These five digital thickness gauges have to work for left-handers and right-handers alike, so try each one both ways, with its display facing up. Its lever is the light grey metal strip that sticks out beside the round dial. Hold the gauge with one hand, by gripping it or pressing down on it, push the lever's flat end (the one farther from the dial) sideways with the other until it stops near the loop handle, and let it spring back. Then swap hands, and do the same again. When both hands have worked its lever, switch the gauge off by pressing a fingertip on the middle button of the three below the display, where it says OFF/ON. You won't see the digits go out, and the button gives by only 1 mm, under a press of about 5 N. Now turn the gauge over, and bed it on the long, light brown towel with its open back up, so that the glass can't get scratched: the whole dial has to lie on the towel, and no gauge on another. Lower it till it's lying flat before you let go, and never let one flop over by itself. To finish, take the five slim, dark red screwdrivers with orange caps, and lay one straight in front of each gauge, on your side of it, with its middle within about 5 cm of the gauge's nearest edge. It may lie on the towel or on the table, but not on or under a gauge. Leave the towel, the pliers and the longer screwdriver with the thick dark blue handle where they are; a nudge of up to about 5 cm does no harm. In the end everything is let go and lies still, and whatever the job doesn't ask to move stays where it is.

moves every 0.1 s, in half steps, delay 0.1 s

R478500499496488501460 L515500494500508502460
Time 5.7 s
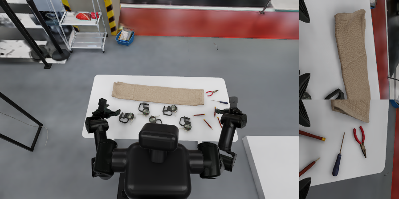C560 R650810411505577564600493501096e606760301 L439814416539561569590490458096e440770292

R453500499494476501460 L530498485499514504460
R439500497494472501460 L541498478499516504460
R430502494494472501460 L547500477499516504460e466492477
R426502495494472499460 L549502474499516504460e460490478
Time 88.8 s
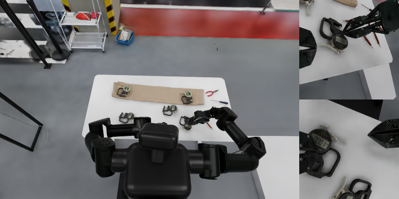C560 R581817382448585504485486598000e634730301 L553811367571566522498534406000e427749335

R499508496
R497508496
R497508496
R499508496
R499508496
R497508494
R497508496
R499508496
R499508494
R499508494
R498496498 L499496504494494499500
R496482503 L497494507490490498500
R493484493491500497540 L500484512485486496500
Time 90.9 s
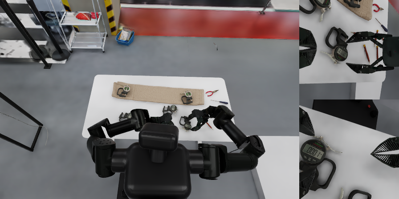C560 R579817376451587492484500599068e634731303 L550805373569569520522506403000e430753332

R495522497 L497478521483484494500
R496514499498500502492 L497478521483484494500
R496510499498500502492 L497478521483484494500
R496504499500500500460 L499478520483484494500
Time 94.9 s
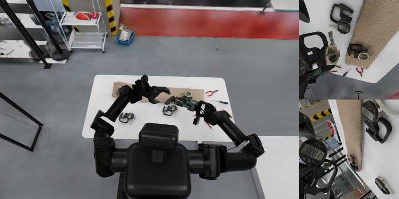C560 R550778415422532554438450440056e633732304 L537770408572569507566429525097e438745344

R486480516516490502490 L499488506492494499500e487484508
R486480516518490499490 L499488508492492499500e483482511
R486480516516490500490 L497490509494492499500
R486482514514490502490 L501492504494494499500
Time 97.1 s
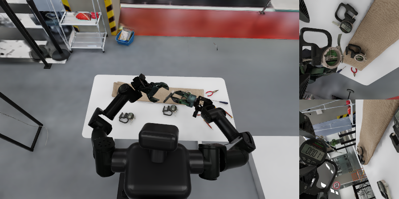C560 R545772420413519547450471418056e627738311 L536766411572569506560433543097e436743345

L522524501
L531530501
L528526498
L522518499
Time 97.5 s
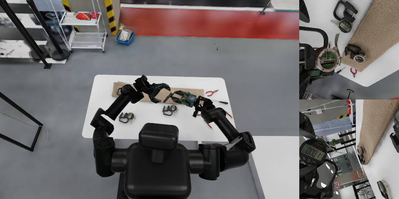C560 R545772420413519546450471418056e627738311 L540771412573568506559433544097e438743346

L512510498498500498460
L506504497498500498460
L502500500500500500460
L502500500500500500460
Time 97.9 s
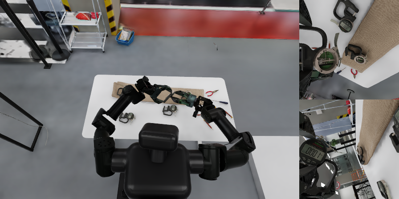C560 R545772420413519546450471418056e627738311 L542773412573568505559433545085e440744346

L502500500500500500460
L502500500500500500460
R500500500500500500514
R500500500500500500513
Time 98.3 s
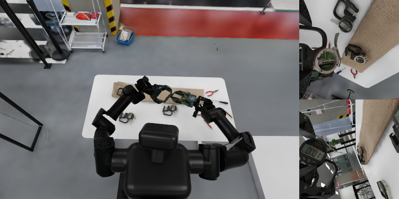C560 R545772420413519546450471419056e627738311 L542773412573568506559433545085e440744346

R500500500500500500511
R500504498500500498505
R500504498
R500504498
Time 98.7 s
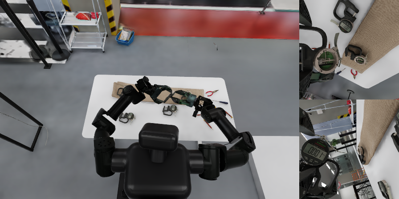C560 R545771421413518547450471418067e627737310 L542773412573568505559433545085e440744346

R502504500
hold
R520504487 L498500502502502502490
R539504474 L494502503505502503490
R550510470490506502500 L472518516514504514490
R548514468482510503500 L452532528524506523490
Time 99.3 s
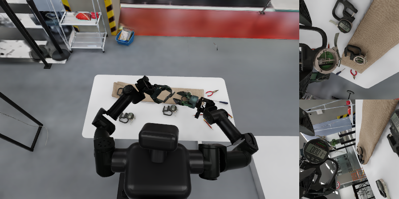C560 R549772417414519547449470419067e630735308 L541774412571570506562433542085e440743346

R529510477486508502500 L461522524517502518490
R512514488484510502500 L463524522515502516490
R503516491478514503500 L452532528519506519490e479480507
R503514491478512503500 L450532530517504520490
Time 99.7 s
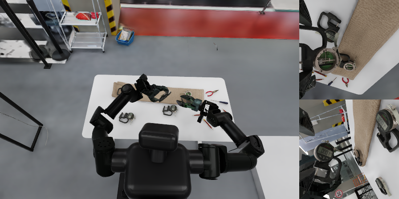C560 R555775414417523551444459428067e633731303 L533779417562577514571437531085e437741347

R503514491479512505500 L448532532517504520490
R503516493477514506500 L448534530519506521490
R501516492478512503500 L448532530517502520490
R501514492480512503500 L450530528517504520490
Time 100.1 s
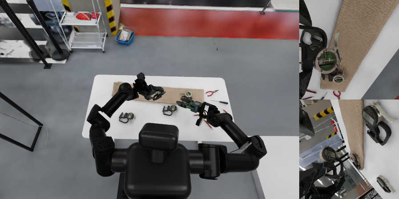C560 R555778413422530555439446442067e635729301 L522786424551583523580444521085e433737348

R503516491476514504500 L446534530519506521490
R503516491478512503500 L450530530517504518490
R503512493481512505460 L450532528517504520490
R503516491477514506460 L444536531519504521490
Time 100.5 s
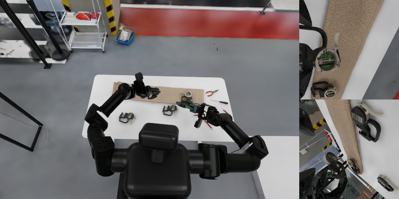C560 R556781411426537557436436457064e636728301 L513792430541585533588454511085e430736348

R501516492478512503460 L449530526517504520490
R501514494478512503460 L449530526517504520490
R501514494477514506470 L448532530521506521490
R499510496481512505483 L450532528517504520490
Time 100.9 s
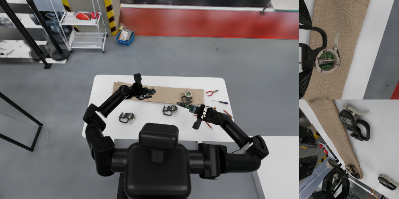C560 R557785410431544557434429476009e636728300 L503798436530585544594466503085e428735347

R499512494481512505500 L451532526517504520490e494512489
R499516492477516506500 L446534530519504521490e494514487
R499514492479514505500 L451532524517502518490
R497512492479512505500 L451534526517502518490
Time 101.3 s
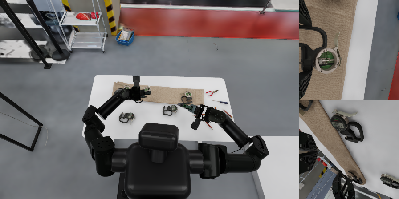C560 R558789409436552556435424495000e636728300 L493805442520582554598479496085e426737346

R499514494477514506500 L446538528519504521490
R499512496481512505500 L449536524515504520490
R501516496477514506500 L458546518515504518490
R501520496471520506500 L466554517517504518490
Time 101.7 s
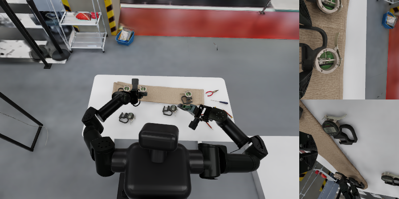C560 R558792407439559553438423514000e635729301 L484811448511576564599493491085e425738344

R501522494469522507500 L480560503508502511490
R498524490467520507500 L493552497
R496524488467518509500 L496528501
R499522492469520509500 L494514499
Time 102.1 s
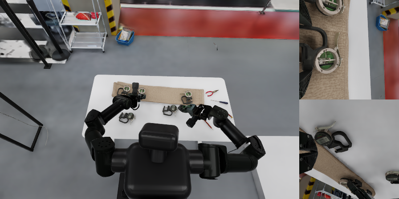C560 R559797405444568547445427541000e633732302 L481821449508573568599499489085e427741343

R501522492467522507500 L496504501
R498522490467520507500 L496504501
R497522492469520507500 L494502501
R499524492469520507500 L494502501
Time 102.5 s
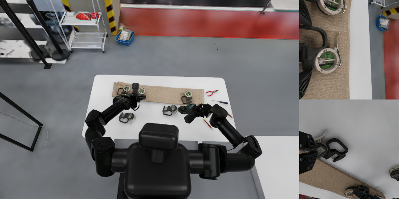C560 R560802403447576537457438565000e631735303 L481821449508573568599499489085e428741343

R497522490467520509500 L496502501
R499522492469520507500 L496502501
R497512496483512505500 L496502501
R495510497484508504500 L496502499
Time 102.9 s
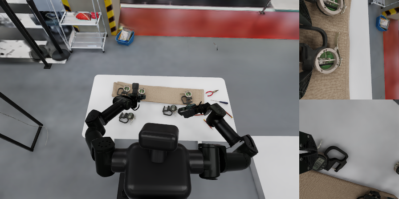C560 R560807401448581527469453582000e628738305 L481821449508573568599499489085e428741343

R501514496481512505500
R498512498481512505500
R497508496486508502500
R496508499484510504500
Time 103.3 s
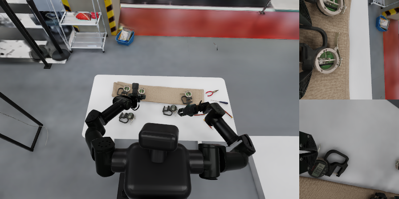C560 R561809399448583521477463590000e627740307 L481821449508573568599499489085e428741343

R497512494479514505500
R497510496483512505500
R496502499492504503500
hold
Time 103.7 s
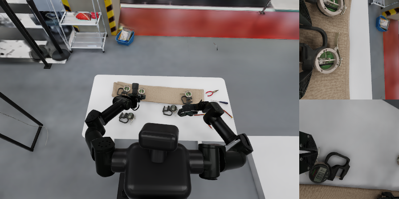C560 R561811398447584515485473595000e625742309 L481822449508573568599500489085e428742343

Re492510501
Re492510499
R496502501
hold
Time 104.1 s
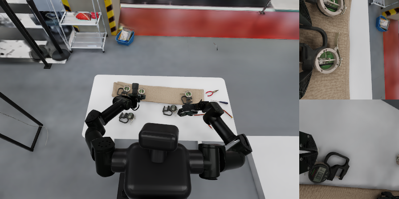C560 R561811399447583514485474595000e624743309 L481822449508573568599500489085e428742343

hold
hold
hold
L500500500500500500514
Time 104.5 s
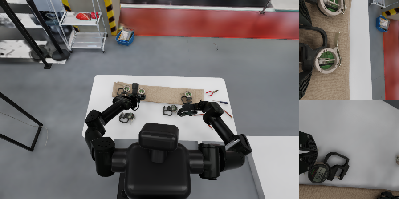C560 R561811399447583514485474595000e624743309 L481822449508573568599500489085e428742343

L500500500500500500510
L500500500500500500508
hold
hold
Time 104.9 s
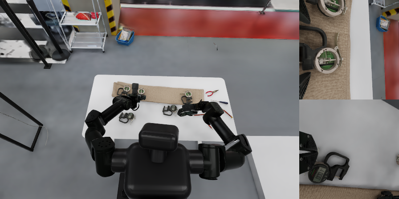C560 R561811399447583514485474595000e624743309 L480822449507573568599500489094e427741343

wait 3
L502474502
L502450502
L521440495502510502500
L542446482505518503500
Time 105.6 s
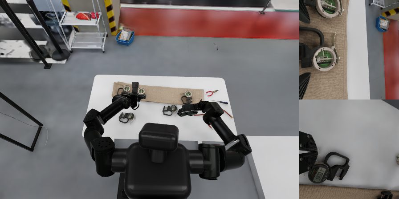C560 R561811399447583514485474595000e624743309 L481816449508573568599500488094e426740343

L541462480502518502500
L544484473502518502500
L554496468503520504500
L567504460503522504500
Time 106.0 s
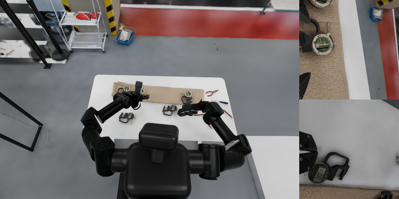C560 R561811399447583514485474595000e624743309 L490809444515571568597503475094e424738343

L569504461503522504460e514516496
L569502461503522504460e516516498
L569502461502522502460
L541502478502514502460
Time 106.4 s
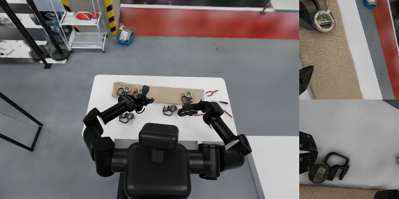C560 R561811399447583514485474595000e624743309 L503810437524571567592506461065e426740343

L541502476500514502460
L554500470503518504460
L571500461503522504466
L571502459503524504480
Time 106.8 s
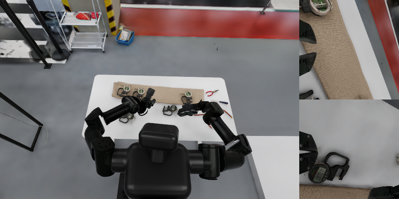C560 R561811399447583514485474595000e624743309 L513810431530570565586509451014e428740344

L567500463503524504494
L567502462503522504500e525512502
L565500464505522503500e527514502
L559502465502518502500
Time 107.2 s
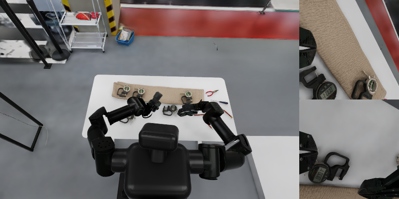C560 R561811399447583514485474595000e624743309 L527810424538570561577513437000e432741345

L546502473502514502500
L539502476500514502500
L530500481500510502500
L523498488502508502500
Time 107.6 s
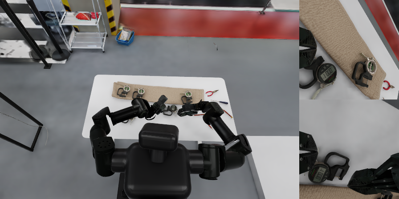C560 R561811399447583514485474595000e624743309 L536811418543569557570514430000e436742346

L519500489502510502500
L517500489500510502500
L517500491500508502500
L515500492502506502500
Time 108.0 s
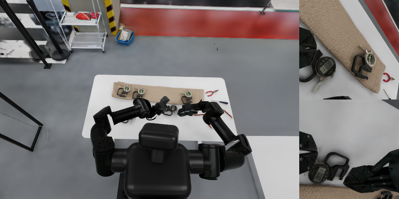C560 R561811399447583514485474595000e624743309 L539811416546569555565516426000e437741347

L513502492502506502500
L515502492500506502500
L511500494
hold
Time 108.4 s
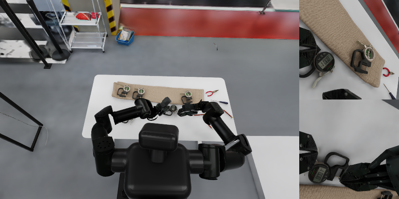C560 R561811399447583514485474595000e624743309 L542811415547569554562517424000e439741348

hold
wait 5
R500510500 L502516500
R500520502 L502534500
R498536500 L501546496
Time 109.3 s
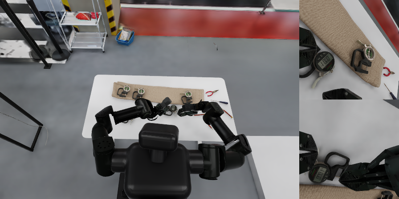C560 R561812399447583515485474595000e623743309 L542813415547569554562518424000e439741347

R498546500 L499548496
R498542498 L497536494
R498536498 L495524493
R498520500 L497514492
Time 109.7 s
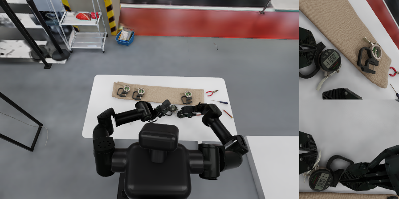C560 R561820399447583514485474595000e621746309 L542819415548569555562518424000e441744346

R500508500 L495512493
R494498503 L495512493
R489498506 L495512493
R479498507 L495512493
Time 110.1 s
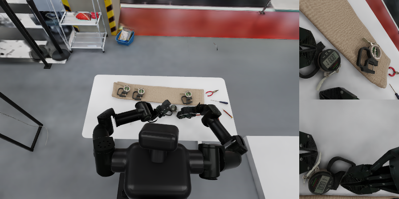C560 R560822399447584514485474595000e620746310 L543819415548569555562518424000e441744346

R475498506 L495512493
R474496504 L495512493
R476496504 L495512493
R486496504 L495512493
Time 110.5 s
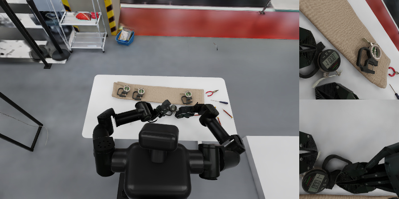C560 R557823400447584514485474595000e619748311 L543819415548569555562518424000e441744346

R492496501 L495512493
R506496499 L495512491
R518496497 L495512491
R524492496 L497506494
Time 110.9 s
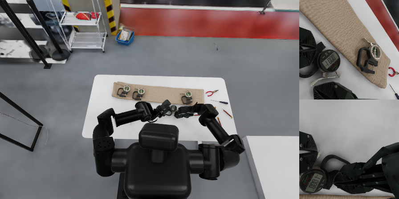C560 R557822399447583514484474595000e619747311 L543819416548568555562518424000e441744346

R522488497 L499502496
R512450502498500498500 L498466486498502502500
R509416507495498495500 L494430477498504502500
R493420531497490490500 L518424471504506501500
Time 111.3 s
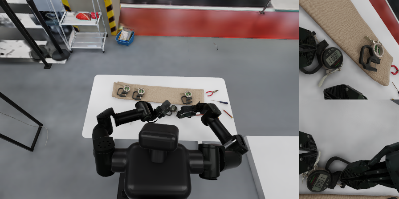C560 R560817398448584512484477596000e620745311 L541817412547571553561517423000e440743346

R481446545492484485500 L537440464507510503500e511500504
R469462549490486485500 L546460446503512506500
R457480553492486487500 L555474463503508504500
R455500547492486489500 L561488475502508502500
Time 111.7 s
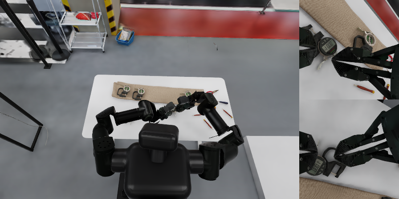C560 R557807406456590501473486595000e615743324 L547809403547572551555521419000e441742347

R453508539491488491500 L552496482503508504500
R465504534493492491500 L539498488505506503500
R473500524497494492500 L530494495
R478504517497494494500 L524498498502502502500
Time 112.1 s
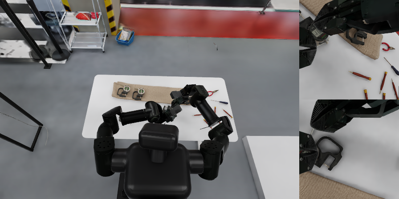C560 R549809413462592492466494594000e603741337 L556809399547573549550523417000e449743349

R484510513495494495500 L521500503
R485508510497496496500 L519498505502504502500
R487506510497496496500 L515496506
R491506509 L515494506
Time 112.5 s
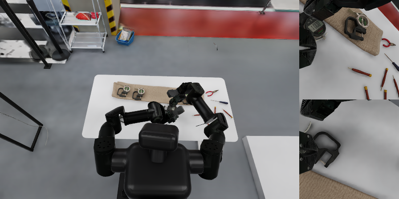C560 R546810415466593489462497593000e597740341 L560811398547574548548524416000e453743349

R489506510497496496500 L515496504502502500500
R489506508497496494500 L517498504
R491502505e488484516 L513494506
R495500505e501488508 L509492505
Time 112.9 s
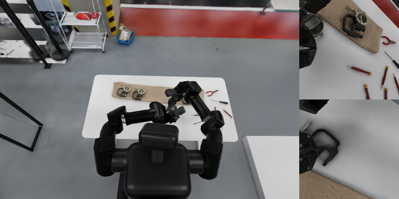C560 R544812416468594486460500592000e593738345 L562812397547574548547525415000e455742349

R507500505 L505490505
R507500503 L505490505
R504498501 L505490505
R504498501 L505490505
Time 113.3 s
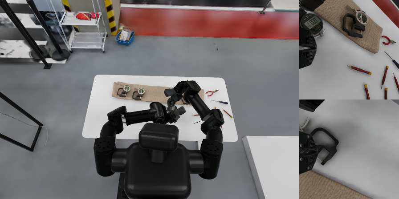C560 R543812416469594486460501591000e593737346 L562812397547574548547525415000e455742349

L505492505
L503494504
L503496504
hold
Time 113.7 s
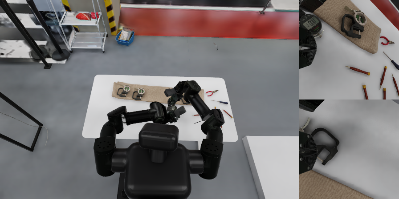C560 R544812416469594486460501592000e593737346 L562811398547574548547525415000e455742349

hold
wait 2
R500516502 L498510498
R500532502 L497520496
R500540498 L495540493
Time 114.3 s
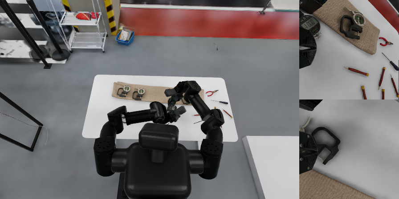C560 R544814417469594486460500592000e593737346 L563811399548573549547525416000e456743349

R498540498 L493552493
R499532494 L493552493
R501522492 L495544493
R501512492 L497526494
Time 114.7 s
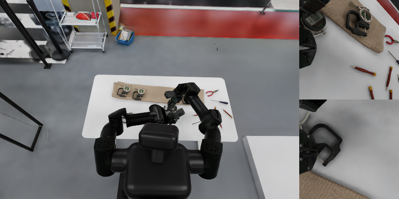C560 R544820417469594486460500592000e590737346 L562820398548573549547525416000e456745347

R501510494 L499512494
R503510493 L501504496
R503510493 L499504496
R503510493 L494504499
